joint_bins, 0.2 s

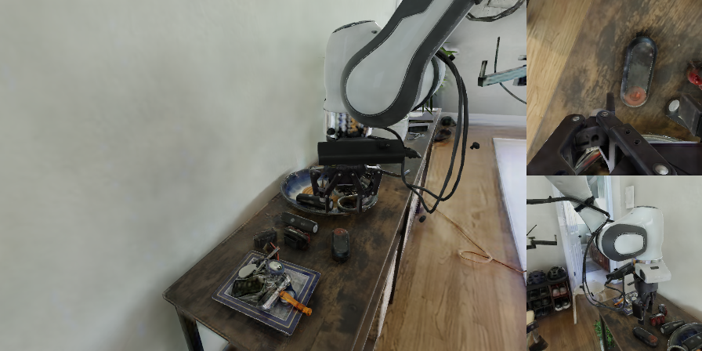R joints -4 18 -3 -131 1 150 55, 530 -71 107, 0 -1 -100, 89 45 0, 62. Camera 371 422 437, 54 -73 -43, -82 -56 -8

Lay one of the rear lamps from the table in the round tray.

129 131 128 129 130 130 133 183
